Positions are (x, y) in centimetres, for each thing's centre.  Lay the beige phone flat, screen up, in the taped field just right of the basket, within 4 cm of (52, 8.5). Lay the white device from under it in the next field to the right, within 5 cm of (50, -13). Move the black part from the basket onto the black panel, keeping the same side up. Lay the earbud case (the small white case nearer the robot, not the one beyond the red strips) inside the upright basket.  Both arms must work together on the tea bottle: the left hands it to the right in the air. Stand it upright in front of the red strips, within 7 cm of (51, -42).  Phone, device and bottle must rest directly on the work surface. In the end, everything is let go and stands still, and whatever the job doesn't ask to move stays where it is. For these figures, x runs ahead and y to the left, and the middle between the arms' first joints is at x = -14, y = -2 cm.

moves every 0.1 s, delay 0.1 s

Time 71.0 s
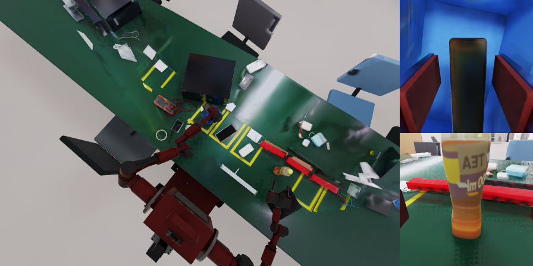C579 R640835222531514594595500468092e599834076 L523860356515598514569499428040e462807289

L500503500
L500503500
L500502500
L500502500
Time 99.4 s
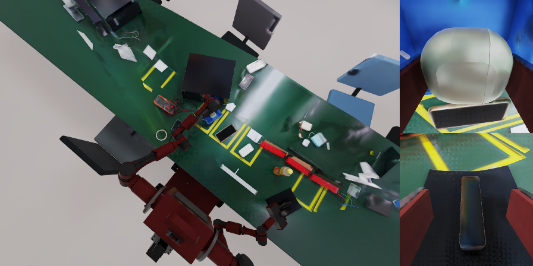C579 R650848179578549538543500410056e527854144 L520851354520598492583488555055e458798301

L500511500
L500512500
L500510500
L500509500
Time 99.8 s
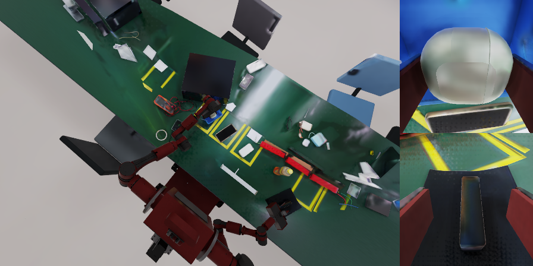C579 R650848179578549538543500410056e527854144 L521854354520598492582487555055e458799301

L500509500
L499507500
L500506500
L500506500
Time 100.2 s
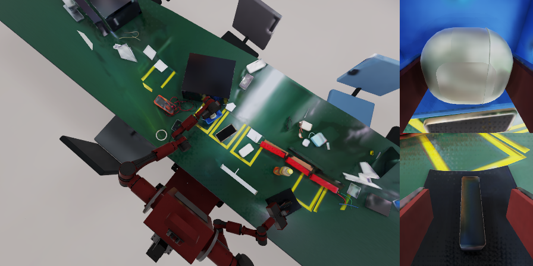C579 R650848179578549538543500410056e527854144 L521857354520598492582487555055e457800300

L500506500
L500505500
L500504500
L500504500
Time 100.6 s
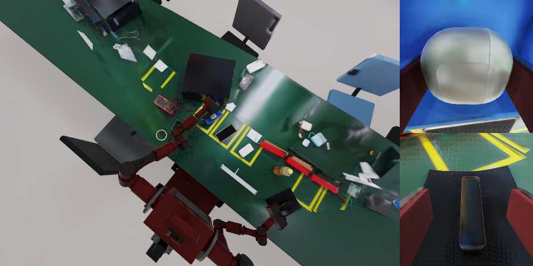C579 R650848179578549538543500410056e527854144 L521859354520598492582487555055e457801300

L500504500e496504503
L500504500e495504503
L499504500
L499503500
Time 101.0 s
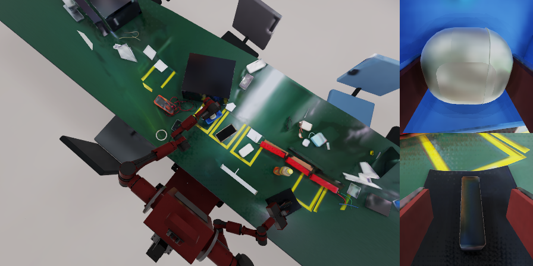C579 R650848179578549538543500410056e527854144 L521861354520598492583487555055e456802301

L500503500
L500502500
L500502500
L500502500
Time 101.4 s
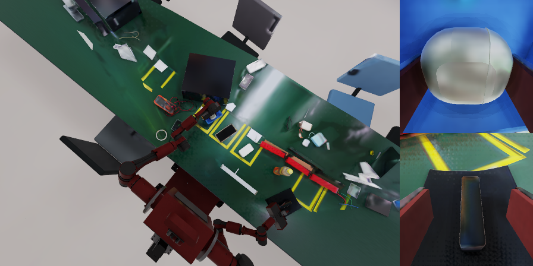C579 R650848179578549538543500410056e527854144 L521862354520598492583487555055e456802301

L500502500
L500503500
L500503500
L500502500
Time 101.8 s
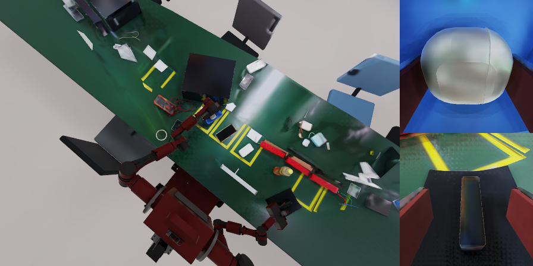C579 R650848179578549538543500410056e527854144 L521863354520598492583487555055e456802301

L500502501
L500502501
hold
hold
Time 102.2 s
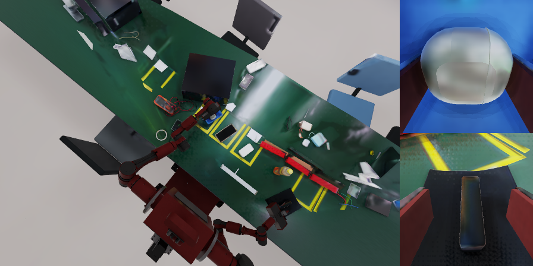C579 R650848179578549538543500410056e527854144 L521864354520598492583487555055e456802301

hold
hold
L500500500501500500514
L500500500501500500513
L499501499500500501508
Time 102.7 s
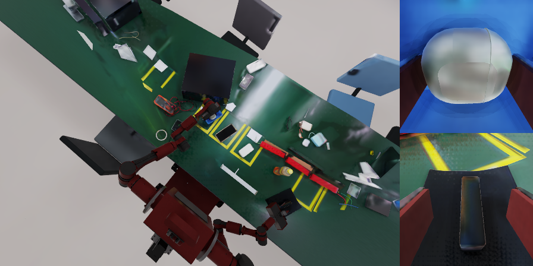C579 R650848179578549538543500410056e527854144 L521864354520598493583487555070e456803301

hold
hold
hold
L500494500
L500488500
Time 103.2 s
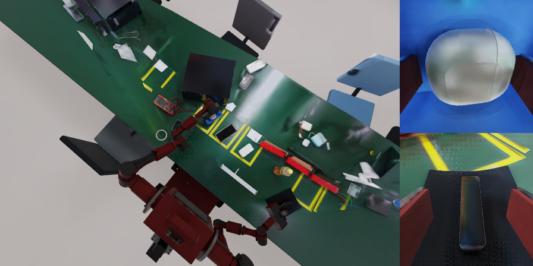C579 R650848179578549538543500410056e527854144 L521864354520598493583487555069e456802301

L500485500
L500486500
L500486500
L500486500
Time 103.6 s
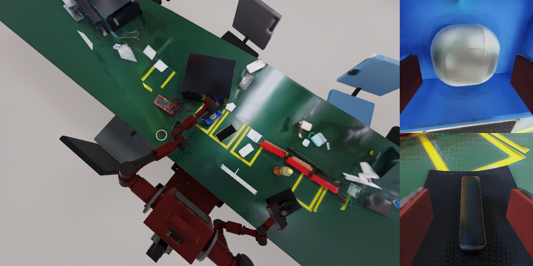C579 R650848179578549538543500410056e527854144 L520858355520598493583487555069e456801301

L501490500
L501490500
L500487500
L500485500
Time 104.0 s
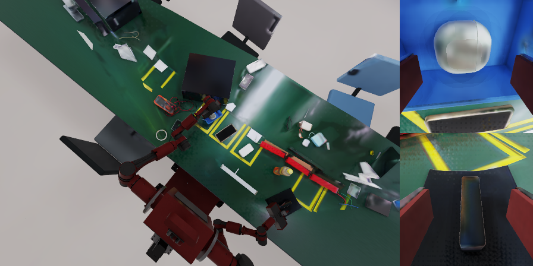C579 R650848179578549538543500410056e527854144 L521853355519598494583487555069e457799302

L500486500
L500486500
L500485500
L500490500
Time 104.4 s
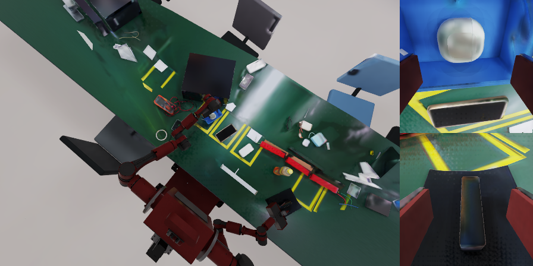C579 R650848179578549538543500410056e527854144 L520847355519598494583487555069e457796302

L500496500e497501503
Le496502503
hold
hold
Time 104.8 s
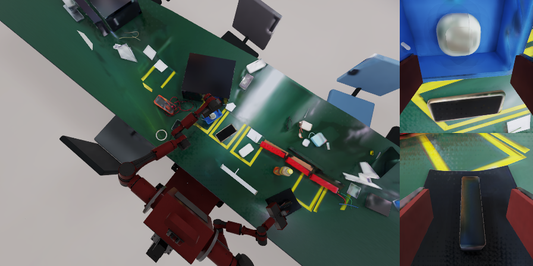C579 R650848179578549538543500410056e527854144 L521845354520598493583487554069e457795303

hold
hold
hold
hold
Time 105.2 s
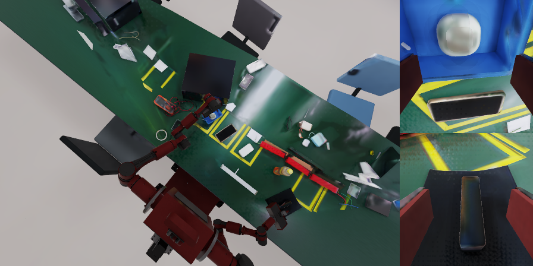C579 R650848179578549538543500410056e527854144 L521845354520598493583487555069e457795303

hold
hold
hold
hold
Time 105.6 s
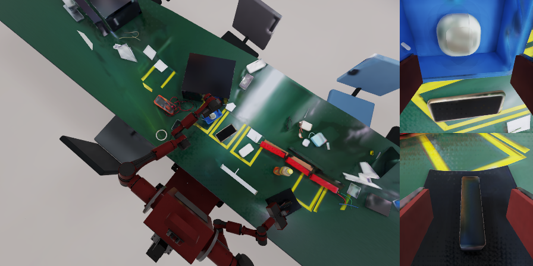C579 R650848179578549538543500410056e527854144 L521845354520598493583487555069e457795303

hold
hold
hold
hold
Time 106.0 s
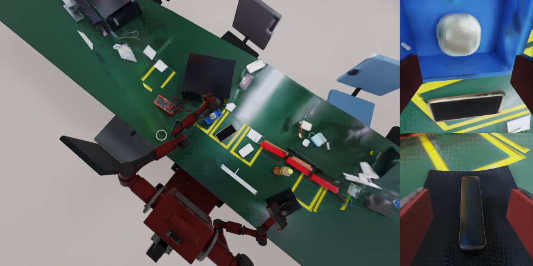C579 R650848179578549538543500410056e527854144 L521845354520598493583487555069e457795303

done
